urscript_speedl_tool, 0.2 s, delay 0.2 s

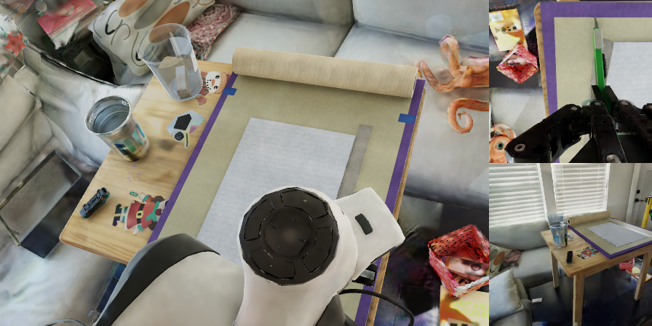R -22 616 217, 4 96 27, -94 -6 34, 8. Camera 724, -19 82 54, 97 22 0

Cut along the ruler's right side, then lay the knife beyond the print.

speedl(in_tool([-0.005, 0.000, 0.007, 0.03, 0.03, 0.01]), a=5)
rq_move(254)
